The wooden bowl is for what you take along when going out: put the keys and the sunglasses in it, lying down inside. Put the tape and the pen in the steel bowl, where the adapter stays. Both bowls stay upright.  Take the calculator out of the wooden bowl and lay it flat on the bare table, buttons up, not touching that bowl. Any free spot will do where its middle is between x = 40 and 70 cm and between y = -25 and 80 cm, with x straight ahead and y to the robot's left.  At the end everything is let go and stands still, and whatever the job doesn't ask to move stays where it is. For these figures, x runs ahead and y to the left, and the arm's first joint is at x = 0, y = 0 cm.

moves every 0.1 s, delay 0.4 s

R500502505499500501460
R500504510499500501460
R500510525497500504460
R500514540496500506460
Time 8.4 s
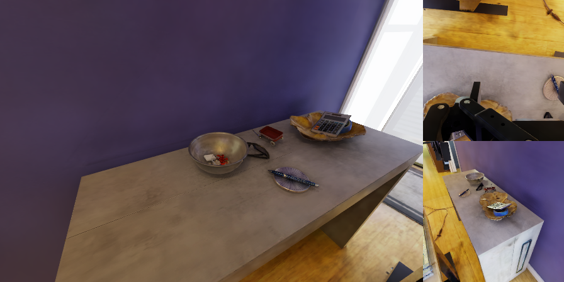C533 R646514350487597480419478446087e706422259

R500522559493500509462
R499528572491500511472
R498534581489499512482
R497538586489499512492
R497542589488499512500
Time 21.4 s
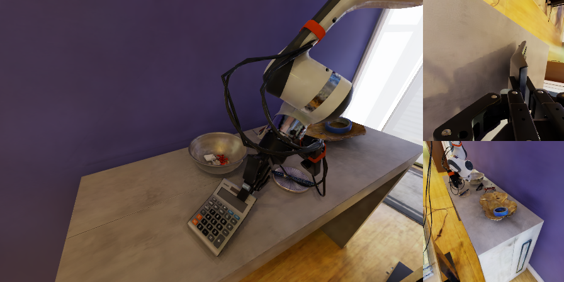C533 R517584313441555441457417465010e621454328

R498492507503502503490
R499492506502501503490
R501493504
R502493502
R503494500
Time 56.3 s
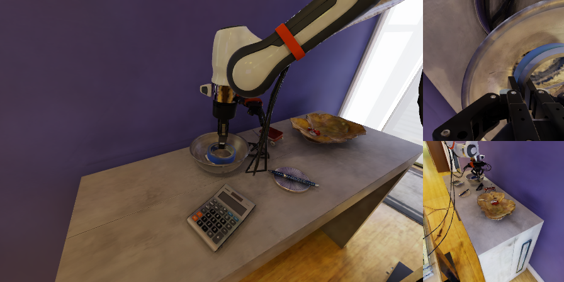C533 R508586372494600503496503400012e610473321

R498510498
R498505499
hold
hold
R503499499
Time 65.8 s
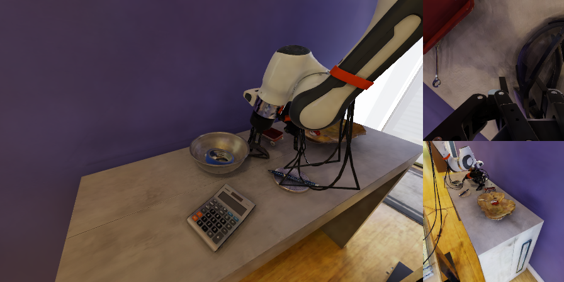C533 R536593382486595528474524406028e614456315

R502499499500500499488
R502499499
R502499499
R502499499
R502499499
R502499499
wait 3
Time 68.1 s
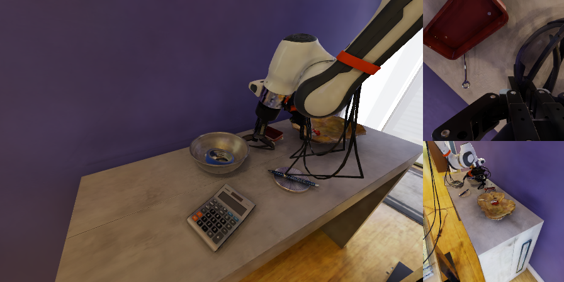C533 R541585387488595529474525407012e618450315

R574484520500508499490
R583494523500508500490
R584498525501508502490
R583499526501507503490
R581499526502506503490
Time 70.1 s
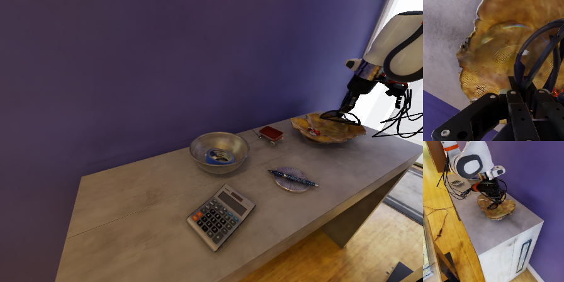C533 R636577413499596528444522420012e656427332

R494509520504502503490
R495506517503502503490
R495505516503502503490
R495505516503502503490
R495505515503501502490
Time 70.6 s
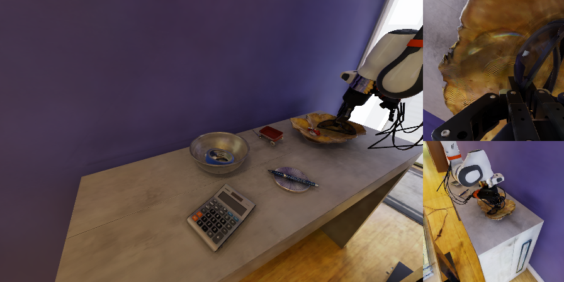C533 R635586412499596528445523419012e652433338

R496505513503501502490
R497504510
R498503505
R499501502
hold
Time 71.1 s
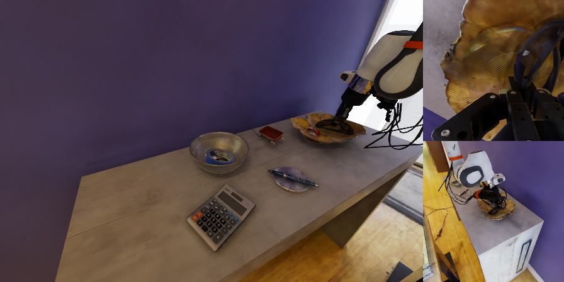C533 R634587414498596529444523420012e652435339

R500497499
R500497499
R500497499
R500497499
R500497499
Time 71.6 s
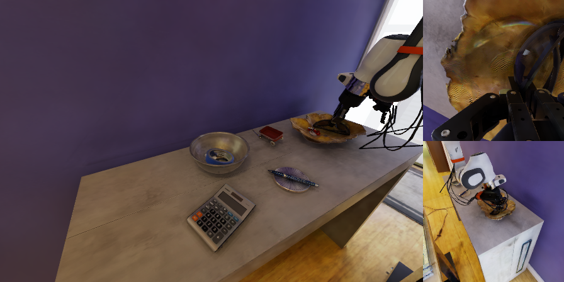C533 R633589417497595531444524421012e651437341

R500497499
R500497499
R500497499
R500498499
R501499498
R501500497
R502500497499500499522
R502500497499500499522
R501500497499500499521
R501500497499500499512
R501500498
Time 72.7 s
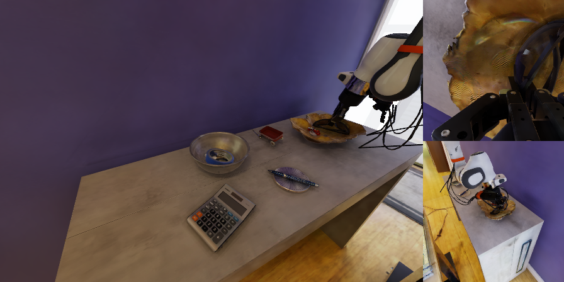C533 R633588417497595531443524421012e651436341

R501500498
hold
hold
hold
hold
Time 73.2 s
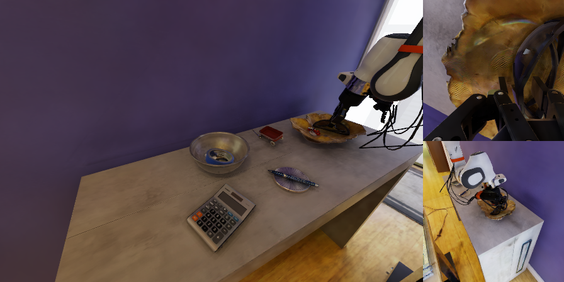C533 R633588417497595531444524421034e651436341

hold
hold
hold
hold
hold
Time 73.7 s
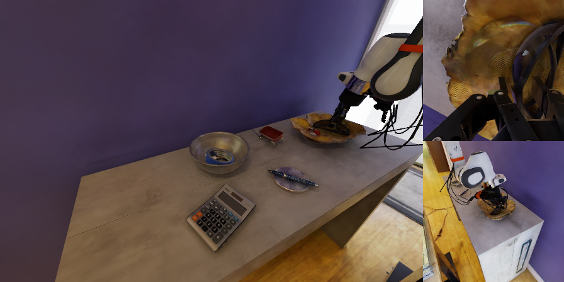C533 R633588416498595530444524421034e651435340

hold
R500495499
R500489497
R500476493500500500492
R500464489500500500492
R487460478498499500494
R475459467497499501500
R457468452494499501500
R446477442493499501500
R440486437492500500500
R440492437493500500500
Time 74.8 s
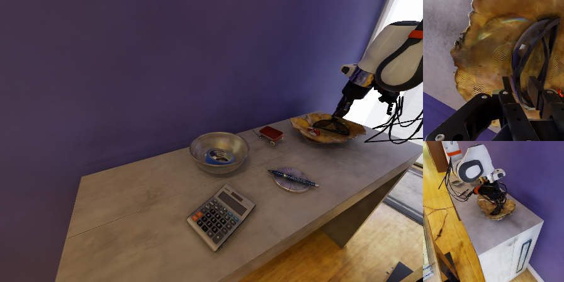C533 R632579414498595530445524420026e652430333

R441495440494501500500
R442497443495501499500
R443497446495501499500
R441496448495501499500
R438496450495501500500
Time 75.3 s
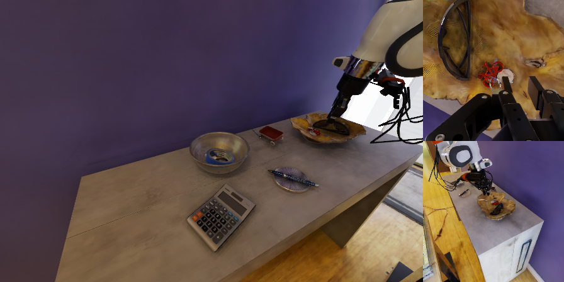C533 R610572391498598520448516416026e651423317

R435496450495501500500
R434498449494501500500
R434501449494501499500
R438507455494501499500
R441514460495501498500
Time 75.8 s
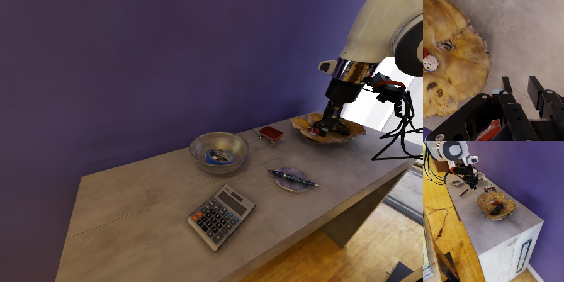C533 R589571367499599511449509414026e647422309

R451523472496502498500
R459530480497502498500
R472531492499503499500
R481529500
R487522505
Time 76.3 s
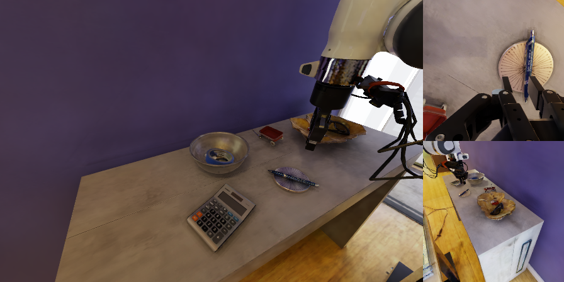C533 R567569345499600502452501413026e642423304

R488515507
R488511507
R489508507
R490508506
R490509506
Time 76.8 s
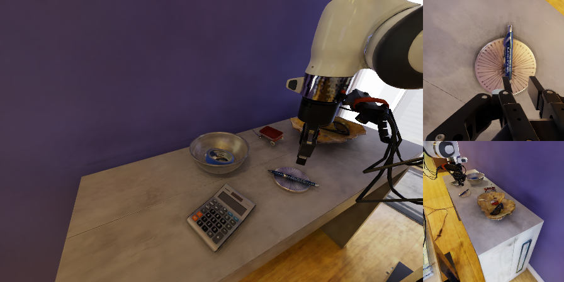C533 R561576339501600499452500412026e635428304

R491509506
R493507505
R496505504
R499502503
hold
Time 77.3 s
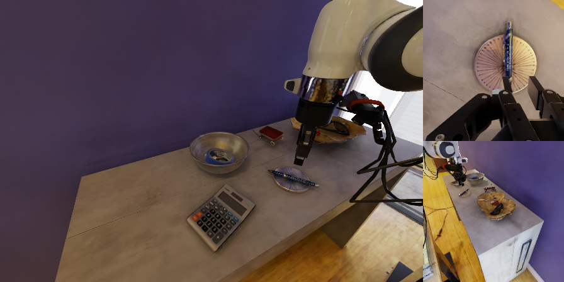C533 R560577340501600499450500413026e634429304

R501497500
R501497500
R501497499
R502497499
R502498499
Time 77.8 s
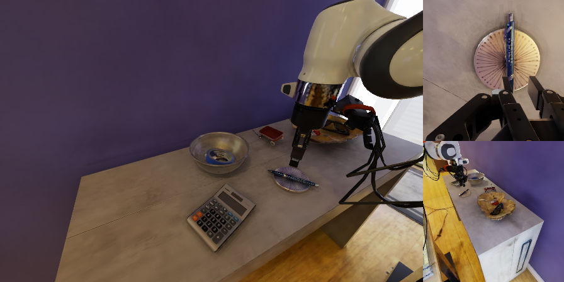C533 R558579341500600500449500414026e632431305

R502497500
R502498500
R502498500
R502498499
R502498499
R503499499
R503499499
R503500499
R502500499
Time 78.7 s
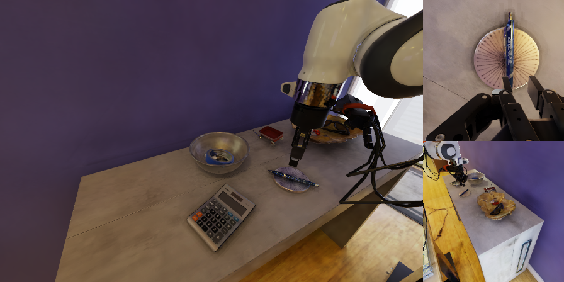C533 R558579341500600501450500414026e632431305

hold
hold
hold
hold
R501505501499499499500
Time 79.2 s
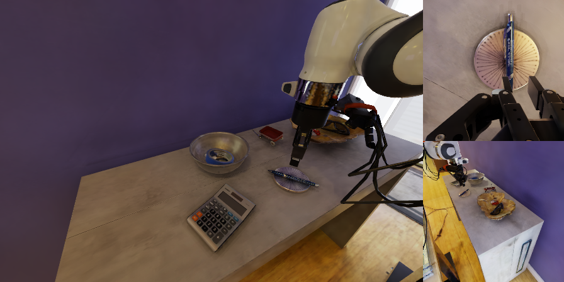C533 R558579341500600500449500414026e632431305

R501510501
R501520501499498499500
R501528501499497499500
R499533502499496499500
R497529503500496500500
R494527504500497501500
R492523505500497501500
R491521505
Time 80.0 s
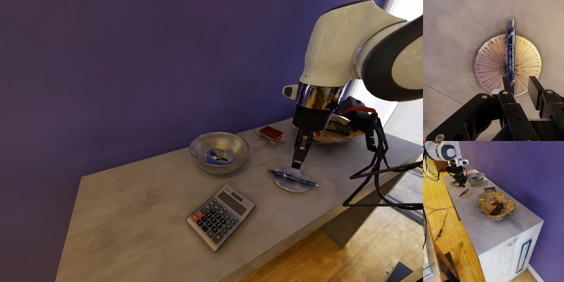C533 R560581340501600499450500414026e631431306

R490520505
R490520504
R490518504
R490518504
R490518504
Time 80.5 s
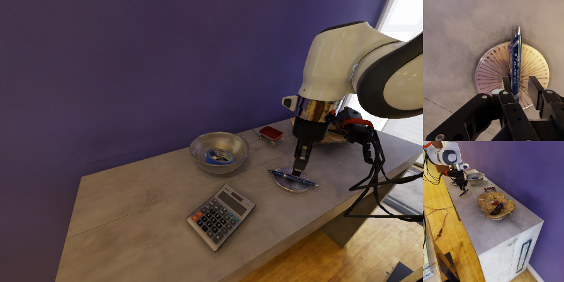C533 R562588340502600500451501413026e628435307

R490517504
R491515504
R491512504
R491510504
R491509504
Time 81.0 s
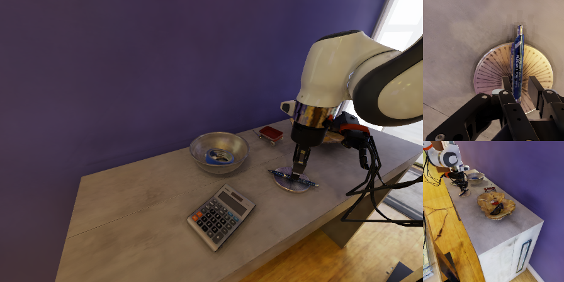C533 R562591340502600500451501413026e626437308

R491509503
R492509503
R495508502
R497505501
R498502500
